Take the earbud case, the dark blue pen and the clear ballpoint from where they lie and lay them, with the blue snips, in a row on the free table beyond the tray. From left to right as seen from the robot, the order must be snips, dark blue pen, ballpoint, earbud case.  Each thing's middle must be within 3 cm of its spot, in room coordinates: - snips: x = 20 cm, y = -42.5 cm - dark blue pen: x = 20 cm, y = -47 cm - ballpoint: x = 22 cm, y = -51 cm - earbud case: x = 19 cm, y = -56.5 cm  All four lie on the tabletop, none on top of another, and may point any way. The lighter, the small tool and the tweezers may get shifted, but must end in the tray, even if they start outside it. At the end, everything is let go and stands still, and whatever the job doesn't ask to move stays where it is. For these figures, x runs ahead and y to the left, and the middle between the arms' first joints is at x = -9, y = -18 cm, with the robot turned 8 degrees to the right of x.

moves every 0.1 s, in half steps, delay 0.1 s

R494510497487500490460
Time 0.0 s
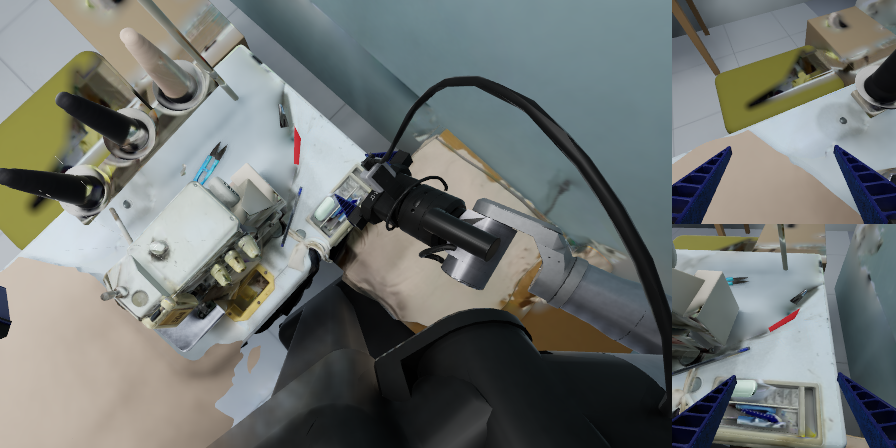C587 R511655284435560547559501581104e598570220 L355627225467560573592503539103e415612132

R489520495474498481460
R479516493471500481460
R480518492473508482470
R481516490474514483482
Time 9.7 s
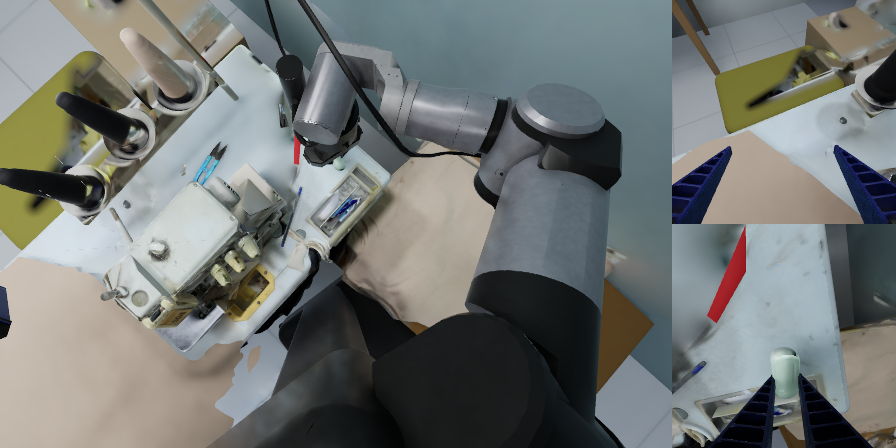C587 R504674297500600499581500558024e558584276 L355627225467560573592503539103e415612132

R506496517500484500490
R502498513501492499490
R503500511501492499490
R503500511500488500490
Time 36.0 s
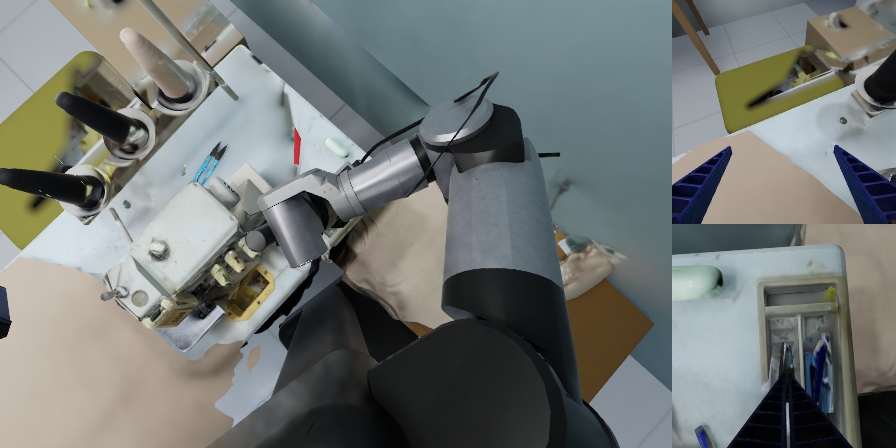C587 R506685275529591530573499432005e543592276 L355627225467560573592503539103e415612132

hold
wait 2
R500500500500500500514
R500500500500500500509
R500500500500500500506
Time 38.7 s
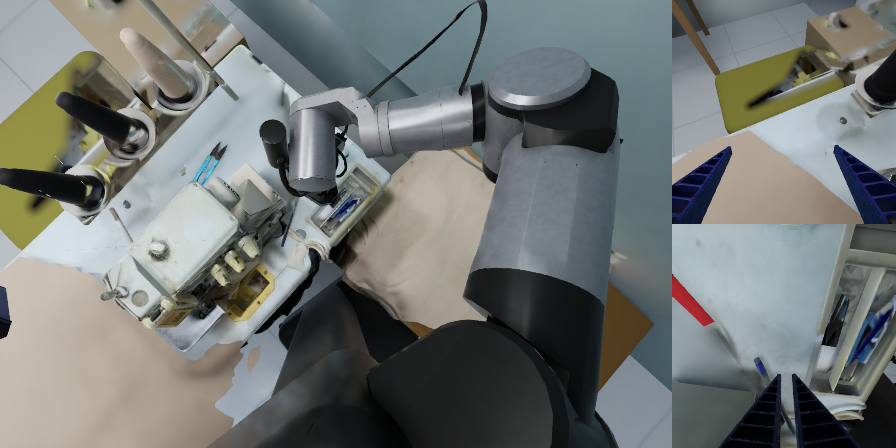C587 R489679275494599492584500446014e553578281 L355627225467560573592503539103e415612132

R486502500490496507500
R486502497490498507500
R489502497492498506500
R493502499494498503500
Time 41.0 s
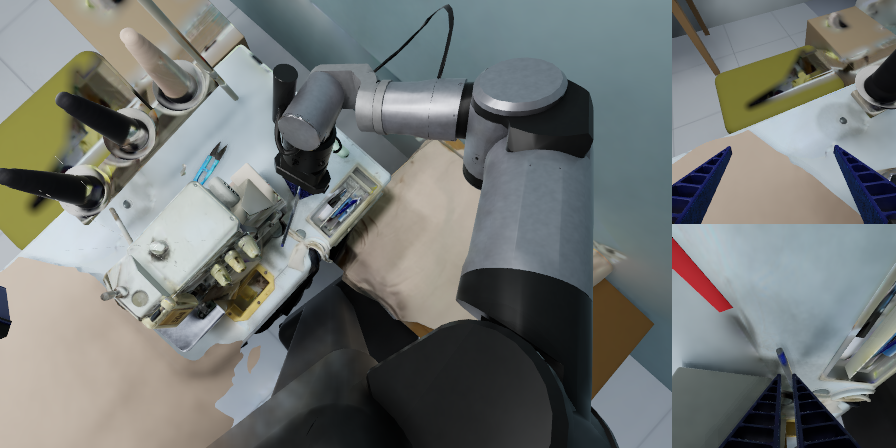C587 R482679275484594470588500453015e549582281 L355627225467560573592503539103e415612132

R500506508494486503506
R499506510496490501500
R502508507494488500500
R499510507496486501500
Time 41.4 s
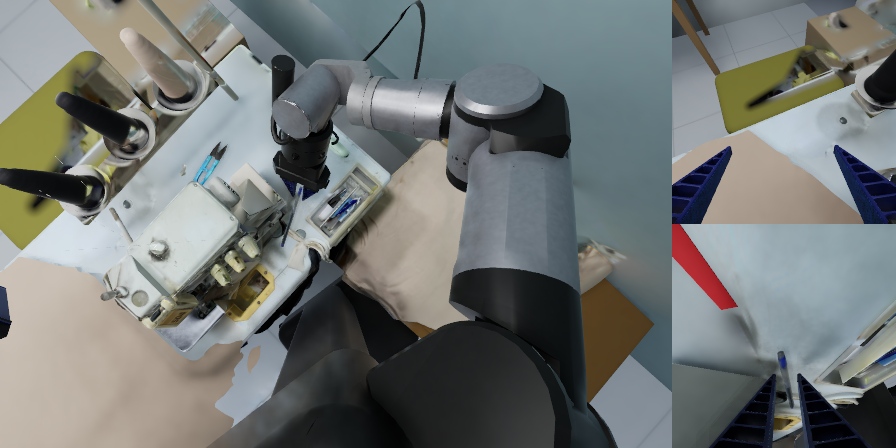C587 R482680275486592464593500464024e545584281 L355627225467560573592503539103e415612132

R502506507497492500500
R500506503
R500508503
R500510500500498500500
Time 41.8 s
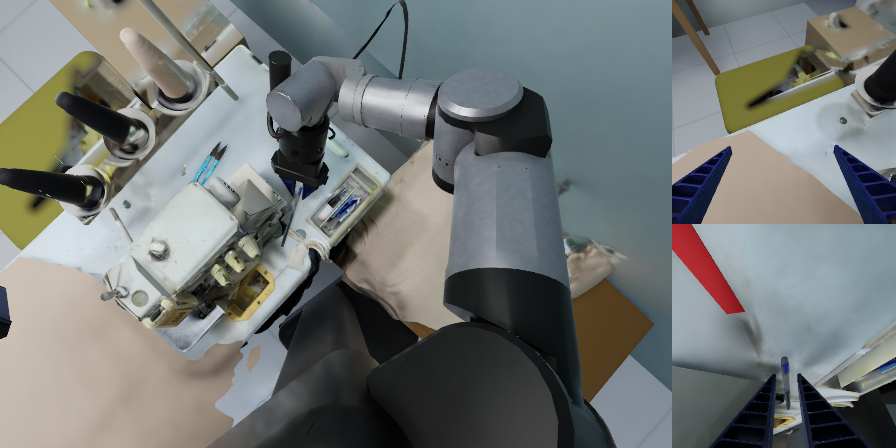C587 R482682275487591461595500469024e542586281 L355627225467560573592503539103e415612132

R501510501
R501506501
R503504503
R503502503
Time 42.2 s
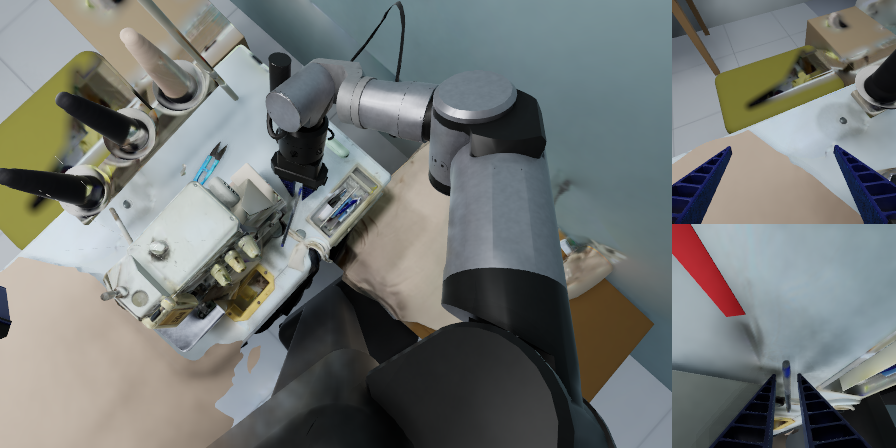C587 R482683275487591460595500470024e541586280 L355627225467560573592503539103e415612132

hold
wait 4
R501502501500500500476
R501502501500500500476
R500502500500500500488
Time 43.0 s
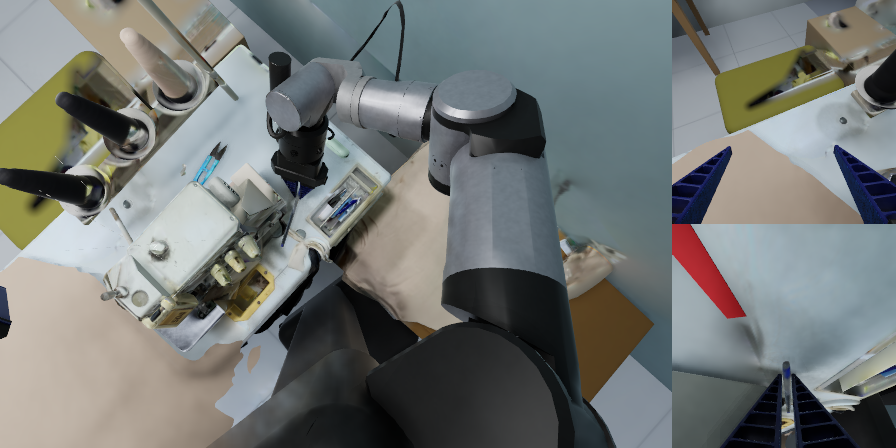C587 R482683275488591461595500470008e541586280 L355627225467560573592503539103e415612132

hold
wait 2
R506490503
R511480508500504500497
R519480512499508499497
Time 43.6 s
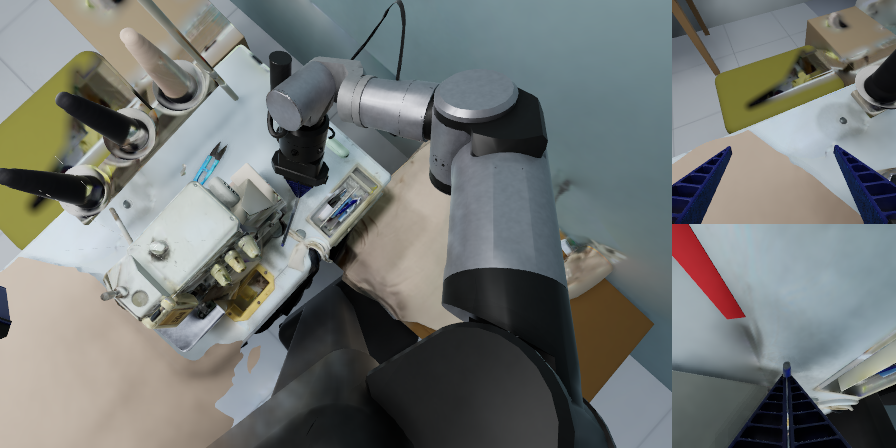C587 R483682276488591461595500469004e541586281 L355627225467560573592503539103e415612132

R520486511499510499497
R523490511497510497497
R521490512499510499497
R523492514499510499497
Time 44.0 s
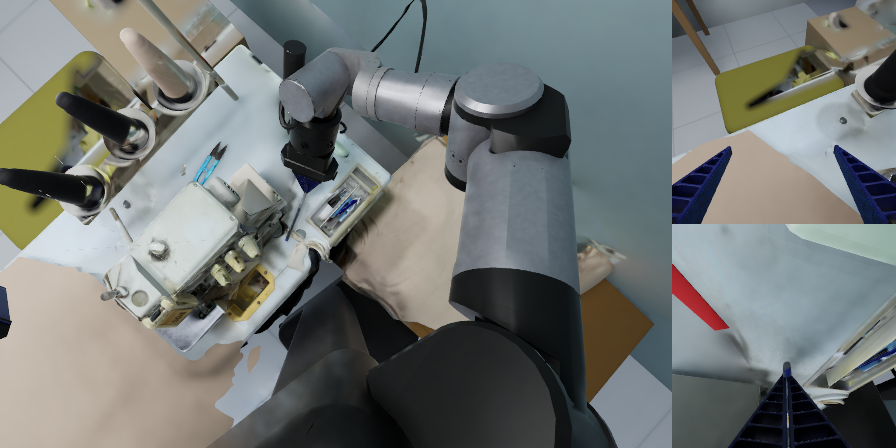C587 R487680278487591461593497463004e546584281 L355627225467560573592503539103e415612132

R521492512499510499497
R520492514499512499497
R521494515499514499497
R523494514499514499497
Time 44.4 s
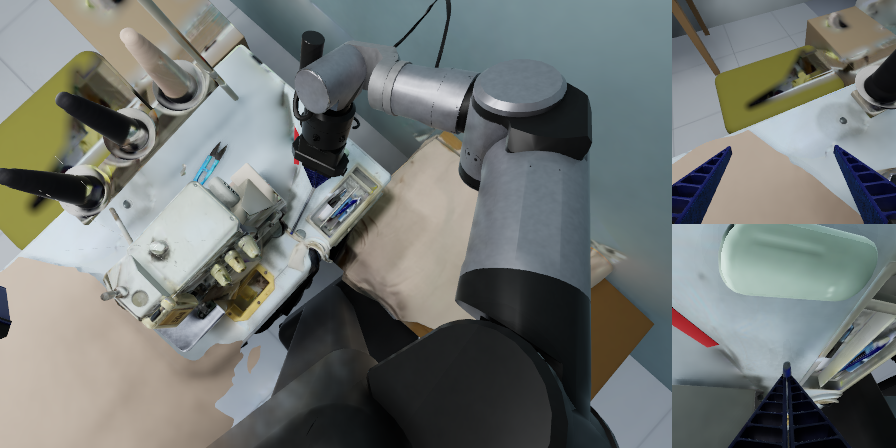C587 R493679281486591461590495456004e550582281 L355627225467560573592503539103e415612132

R523494514499514499497
R521494515499514499497
R514496511499512499497
R516496513499516499497
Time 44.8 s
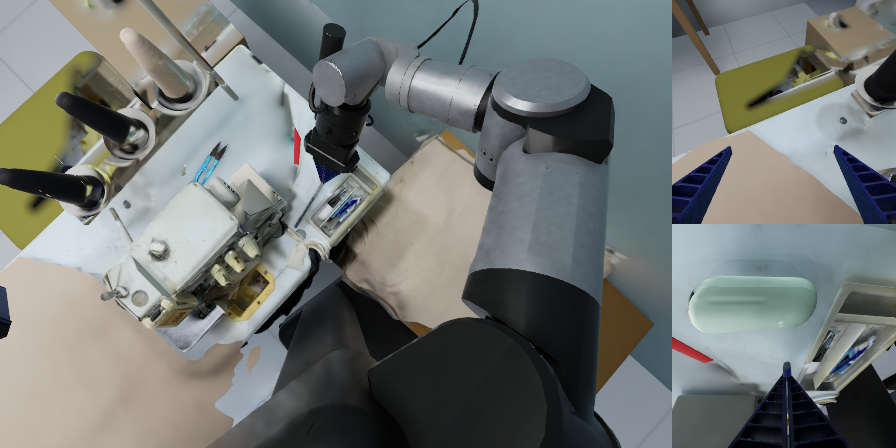C587 R497678284484591462585493448004e554580280 L355627225467560573592503539103e415612132

R519496515500520500497
R524496518499522499497
R519496512499518499497
R516498515501524499497
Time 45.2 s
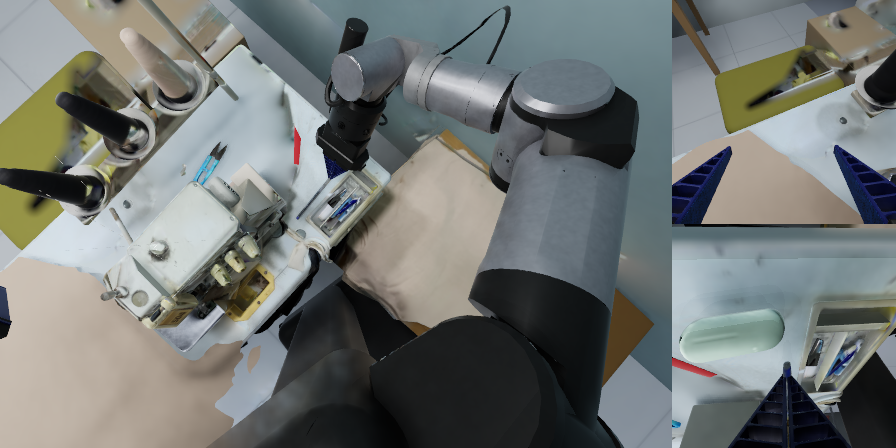C587 R502678287480591464577492437004e558579279 L355627225467560573592503539103e415612132

R514498514500528500497
R511498508499522499497
R507498510500526500497
R503498511501534501497
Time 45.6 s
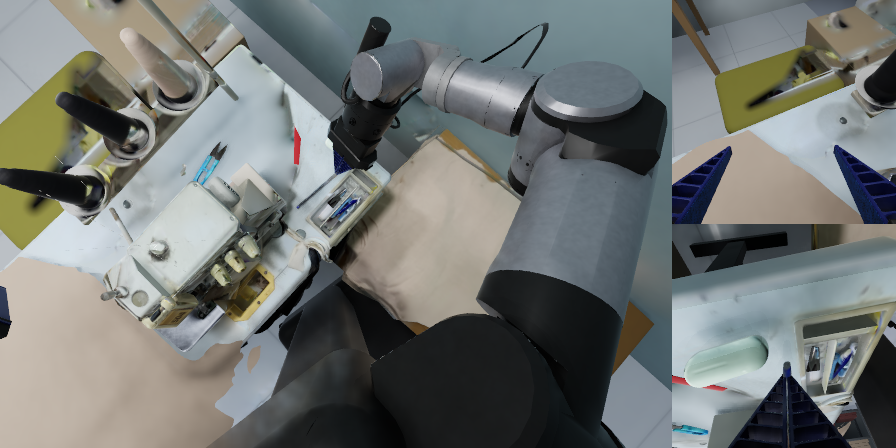C587 R505678290476592468565491424004e563577277 L355627225467560573592503539103e415612132

R506500508500538500497
R499500504500538500497
R496500504501538501497
R494498503503536503497
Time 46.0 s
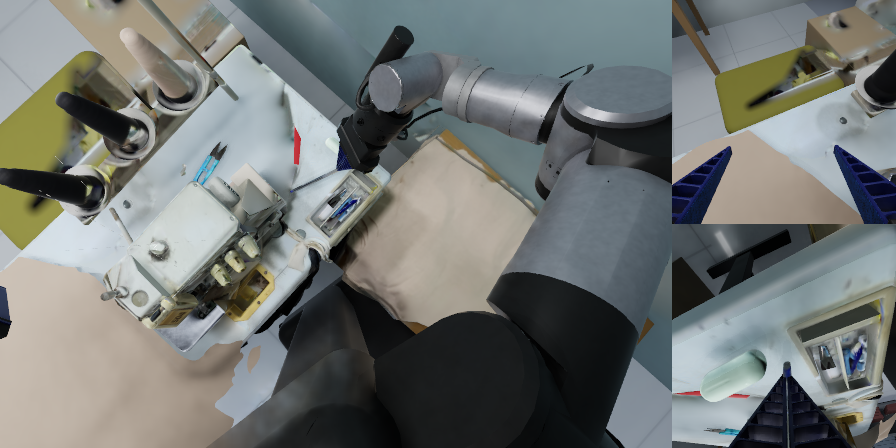C587 R506679292468592477541491409004e569574275 L355627225467560573592503539103e415612132

R494498500503536503497
R492498500501536501497
R493498499501536501497
R493498499501536501497
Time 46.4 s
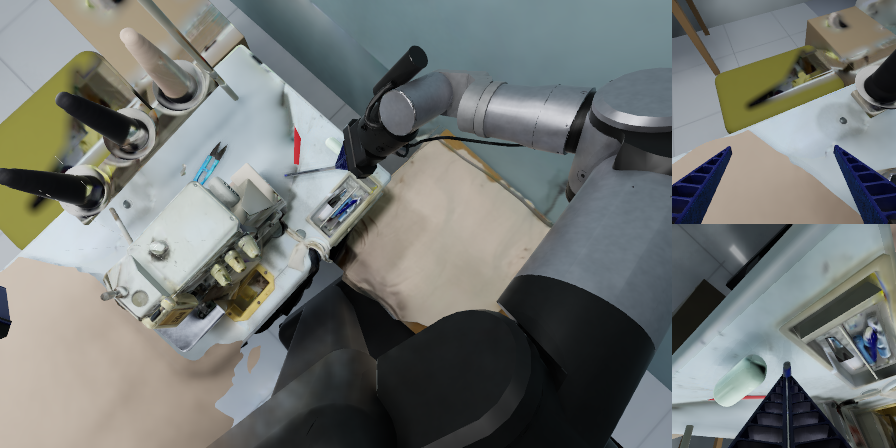C587 R505679293463592488514493401004e574570273 L355627225467560573592503539103e415612132

R494498494501534501497
R491498494503534503497
R491498494504536501497
R490500493503536500497
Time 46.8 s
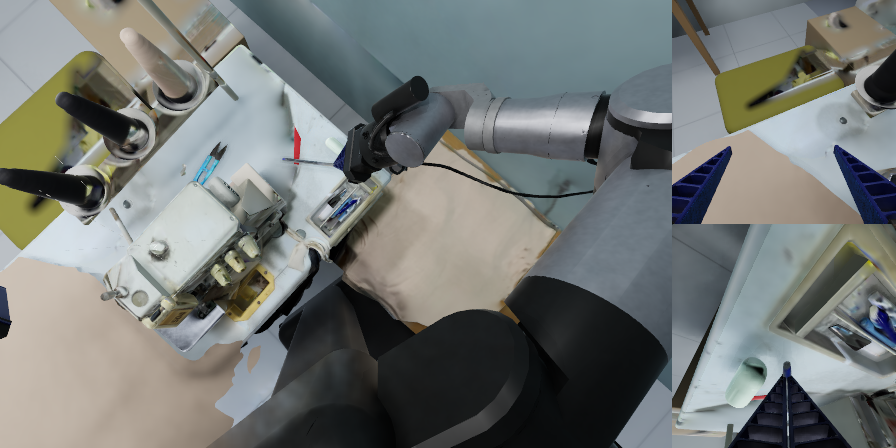C587 R504679294461592501487496401004e576567271 L355627225467560573592503539103e415612132

R489498495503538503497
R486498495503540503497
R486500495503540503497
R486500497503538503497
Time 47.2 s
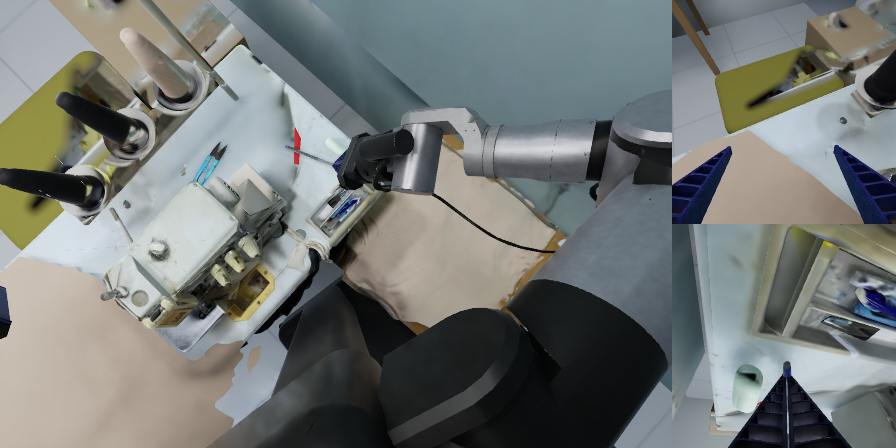C587 R503680294463592514461498408004e579571267 L355627225467560573592503539103e415612132

R490502499501526501497
R491502497501514501497
R493504502501510501497
R493506499500510503497
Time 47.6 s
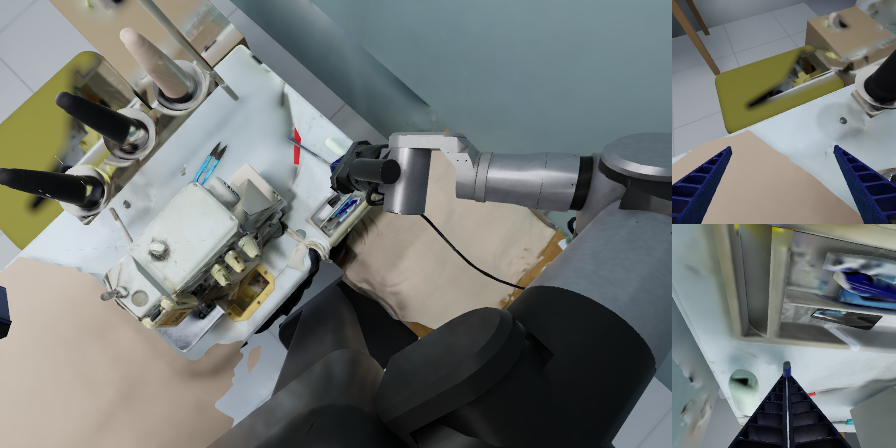C587 R502681294466592522446500416004e581579261 L355627225467560573592503539103e415612132

R496506501501510501497
R499508501500510500497
R497504500500506500497
hold
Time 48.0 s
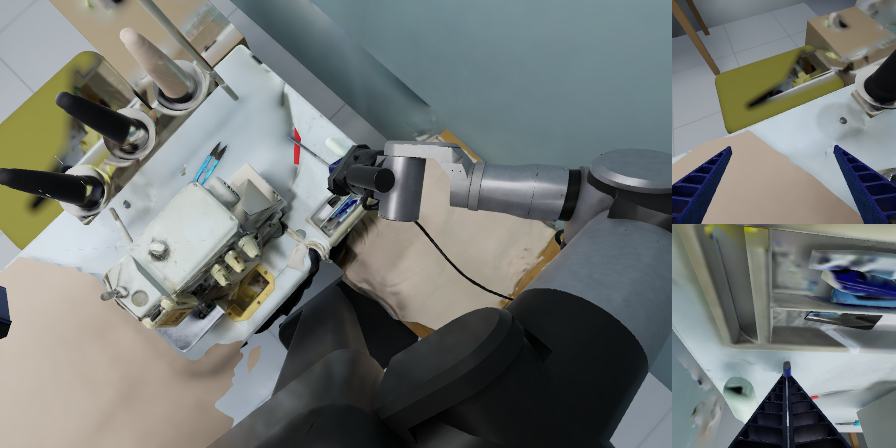C587 R501683294467591524441500419004e581582258 L355627225467560573592503539103e415612132

hold
hold
hold
R501502499500502500514
R500502497500500500513
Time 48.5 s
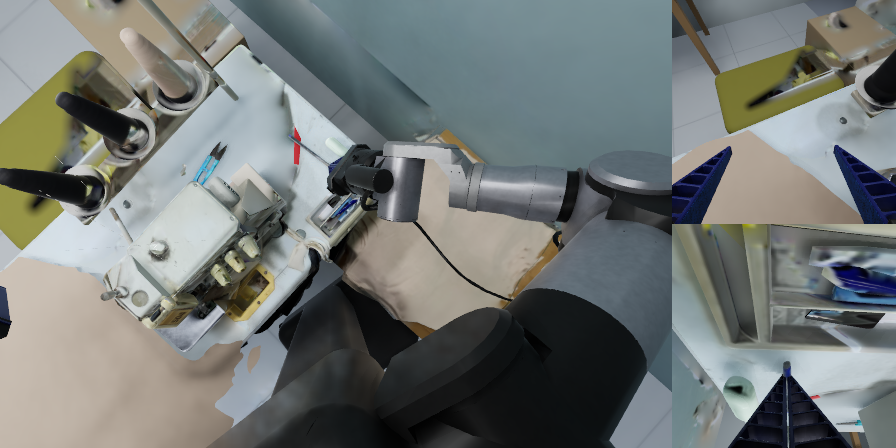C587 R501683294467591525440500420005e581583258 L355627225467560573592503539103e415612132

R499500499500500500510
hold
hold
hold
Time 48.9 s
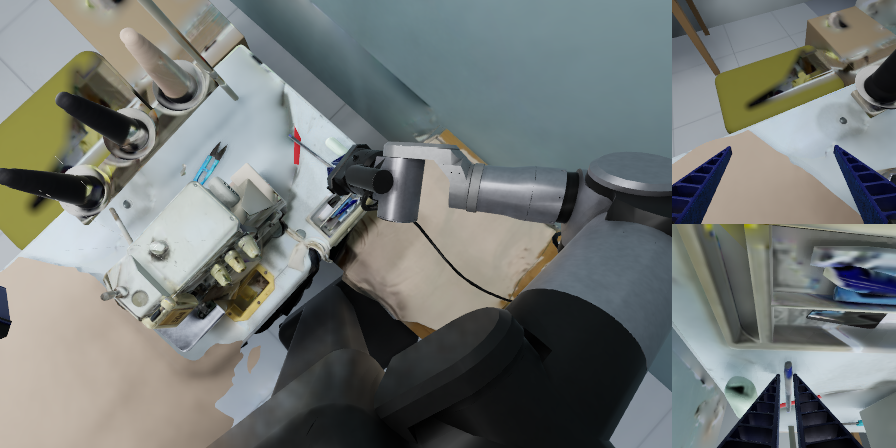C587 R502683294467591525440501420015e581582258 L355627225467560573592503539103e415612132

hold
R499484496497498500500
R498466493
R486468503496490496500
R473482505493486493500
R468486513494486494500
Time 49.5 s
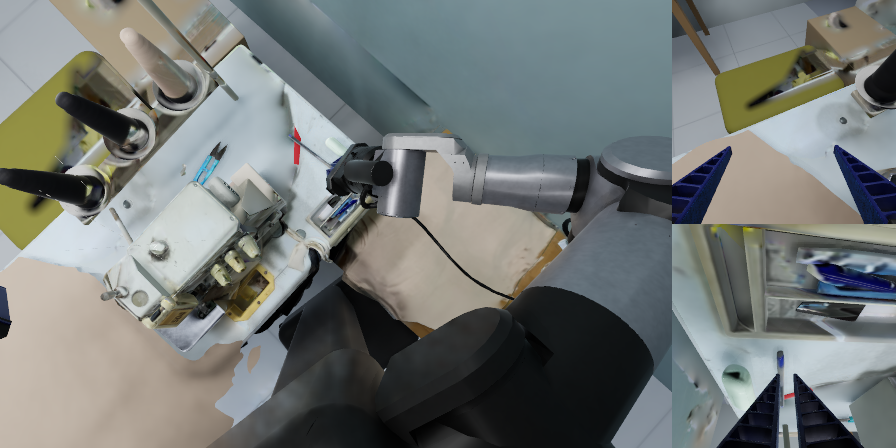C587 R500679293468593519443498418016e581579261 L355627225467560573592503539103e415612132

R472490509494488494500
R473492510493488493500
R470492510493488493500
R468492513494488494500
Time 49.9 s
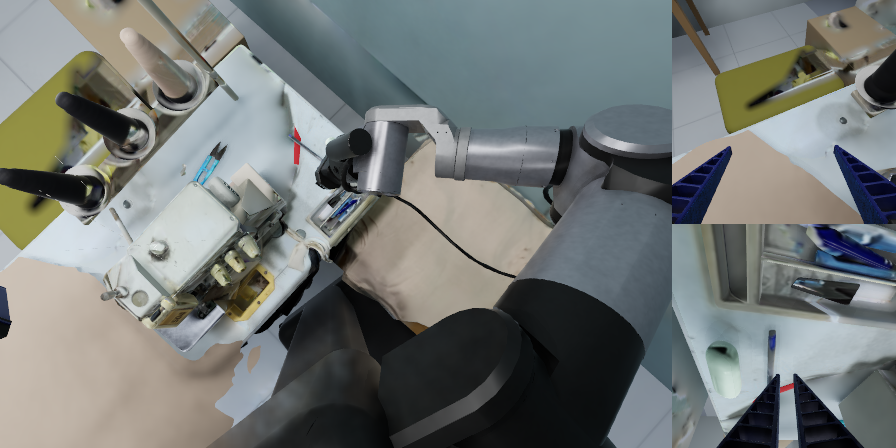C587 R495677293472595511451496413016e574578268 L355627225467560573592503539103e415612132

R468494510493490496500
R469494509493490496500
R476496507496492496500
R475496509497494497500
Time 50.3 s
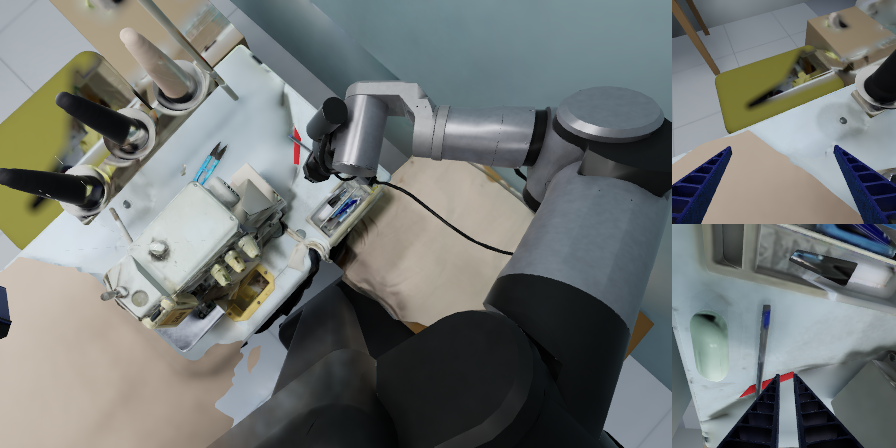C587 R489676295475597504458493410016e568579273 L355627225467560573592503539103e415612132

R473496507494494497500
R468494510494494497500
R469496512493494496500
R469496509493492496500
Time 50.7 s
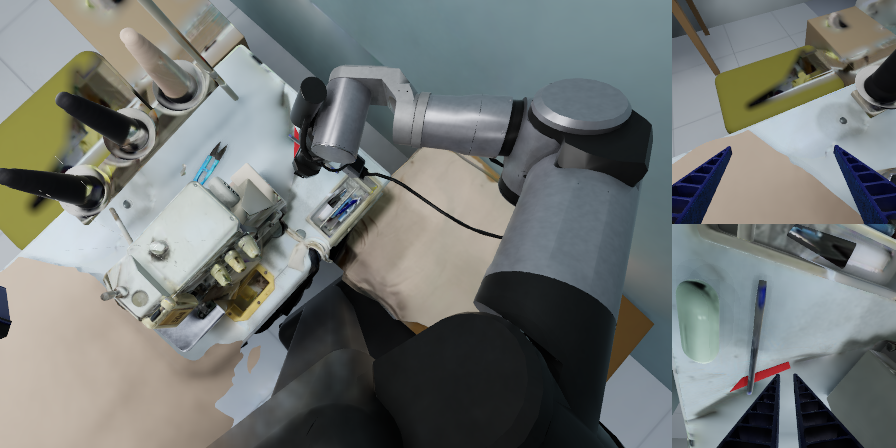C587 R484676295478598498462489408016e562581276 L355627225467560573592503539103e415612132

R469496512494494497500
R468496510494494497500
R468496510494496497500
R468496510494498500500
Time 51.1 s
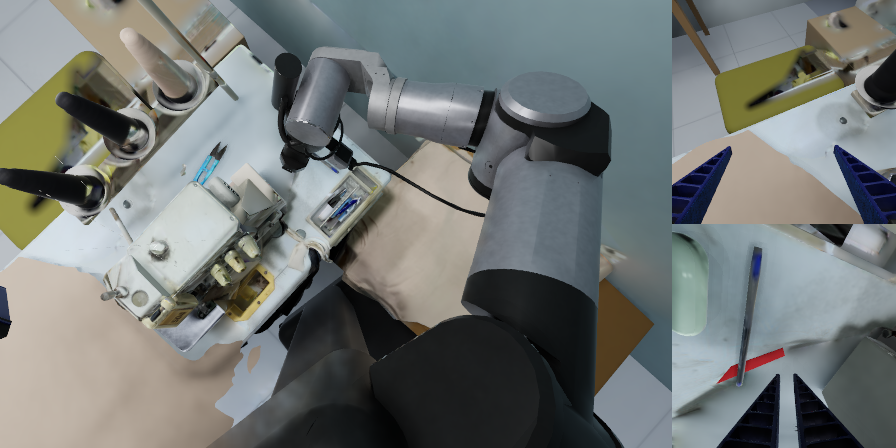C587 R478675296481598492466485407016e554583279 L355627225467560573592503539103e415612132

R470496510494500500500
R470496510494500500500
R468496510494498500500
R468498510494500500500
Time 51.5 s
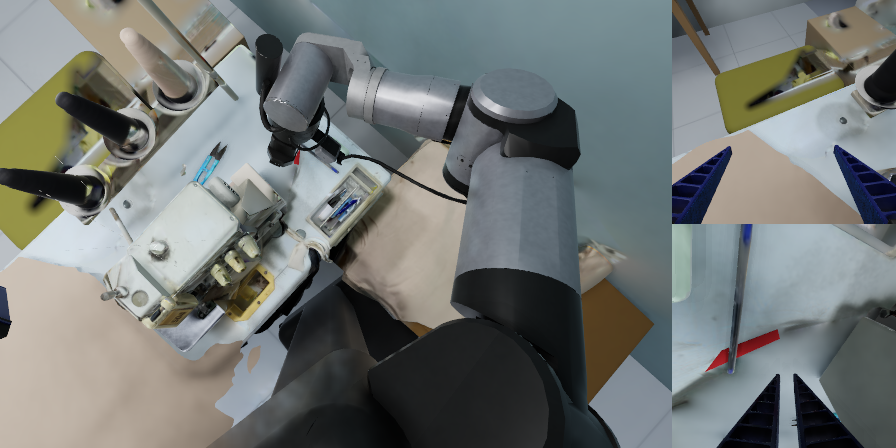C587 R473675298481597487467481408016e546585280 L355627225467560573592503539103e415612132

R469496512493500502500
R477496509
R476496510497502503500
R469496509496502504500
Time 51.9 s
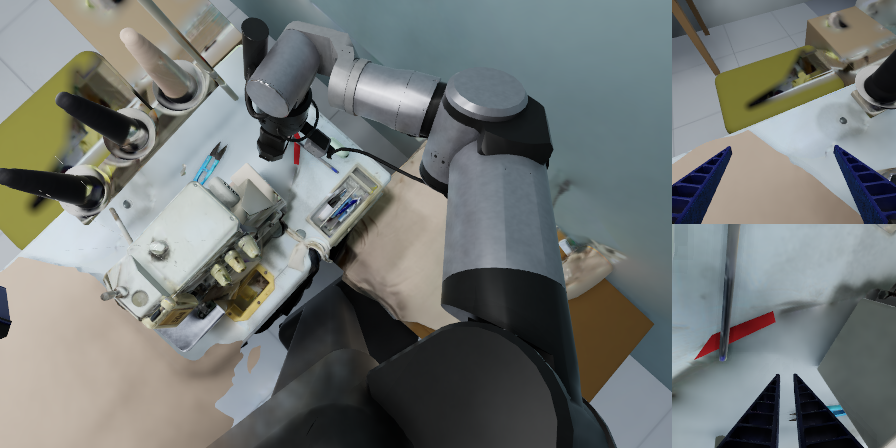C587 R468675299481597482467477408016e540586281 L355627225467560573592503539103e415612132

R465496510496502504500
R468496510497504506500
R468496510497504506500
R468496510496502507500
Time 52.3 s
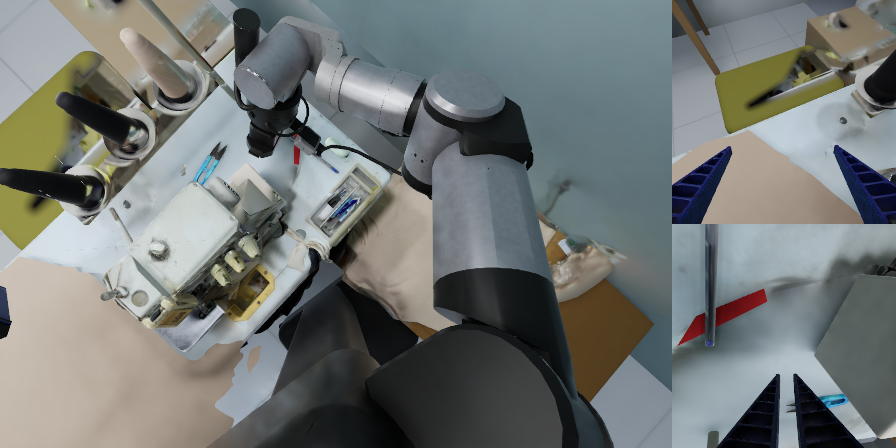C587 R462675300478595479466473410016e534587281 L355627225467560573592503539103e415612132

R465494510494502506500
R475496509
R472496506500500506500
R470500505502498507500
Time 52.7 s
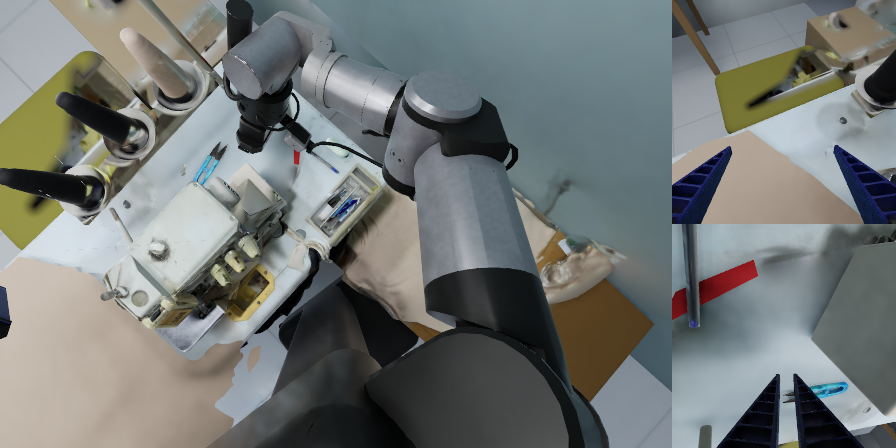C587 R456674301475594477467469411016e529588280 L355627225467560573592503539103e415612132

R466500503502498507500
R465498505502496507500
R465496505503496506500
R466496506503498506500
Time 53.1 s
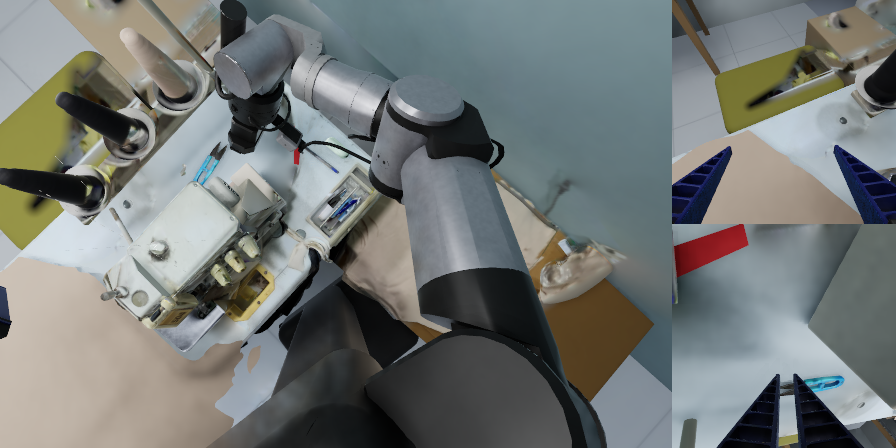C587 R451675301472593476471468410016e524588280 L355627225467560573592503539103e415612132

R468498505503496506500
R470502502504492507500
R467500499507488507500
R467500496509486506500
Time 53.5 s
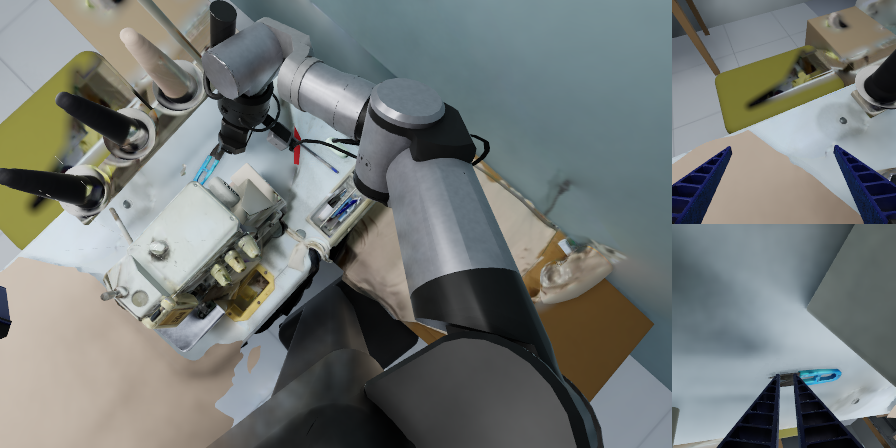C587 R445675300470593477476469408016e519589279 L355627225467560573592503539103e415612132

R467502496510486504500
R475502498507488504500
R476502496510486504500
R474504495513482504500
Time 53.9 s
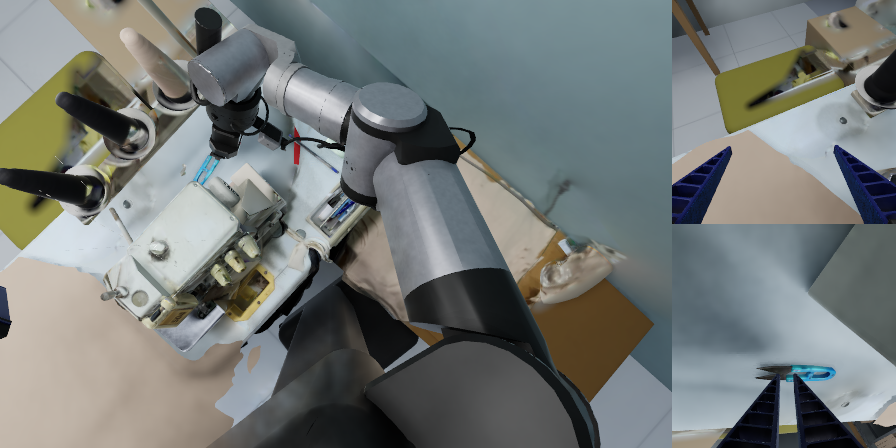C587 R439676299469593479487474404016e515589277 L355627225467560573592503539103e415612132

R473504488513478504500
R479502493509486503500
R483502495509486503500
R483502495510484504500
